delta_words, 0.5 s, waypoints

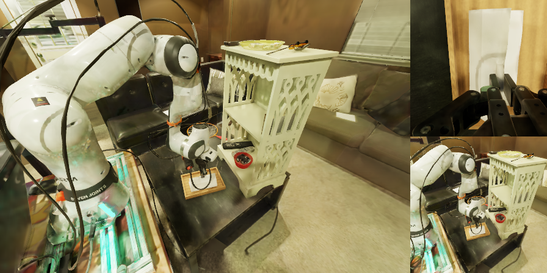R -36 732 622, 0 100 -3, -27 3 96, 9. Camera 824, -2 58 81, 100 3 0

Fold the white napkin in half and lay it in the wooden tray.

R left 1 up 2 away 4 tipaway 1 ccw 1 close 9
